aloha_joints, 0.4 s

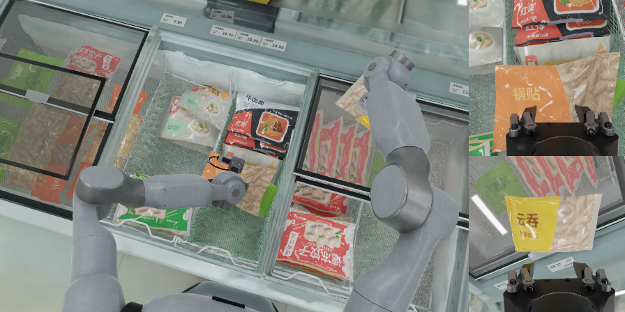R joints -131 -81 51 45 11 24 -41, 789 -296 208, 47 -25 -85, 49 87 1, 64. L joints 3 -62 70 -81 -117 19 -56, 508 95 -126, 35 3 -94, -10 -99 -7, 63. Camera 101 -14 1254, 34 9 -94, 25 -97 0
[0.056, -1.080, 1.214, -1.413, -2.041, 0.329, -0.981, 0.70, -2.280, -1.419, 0.886, 0.793, 0.190, 0.418, -0.714, 0.71]

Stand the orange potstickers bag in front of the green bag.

[0.083, -1.103, 1.201, -1.339, -2.008, 0.335, -0.939, 0.26, -2.280, -1.419, 0.886, 0.793, 0.190, 0.418, -0.714, 0.71]
